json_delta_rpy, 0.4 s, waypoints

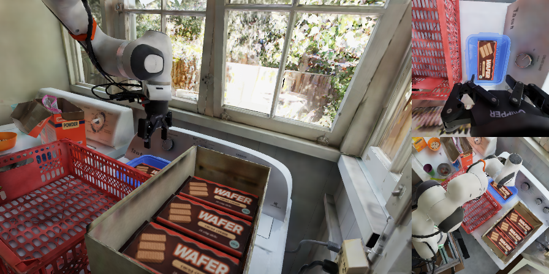R 611 148 172, -1 0 -100, 95 30 -1, 88. Camera 240 -392 482, 70 60 -38, 68 -73 11

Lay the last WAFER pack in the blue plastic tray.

{"done": true}
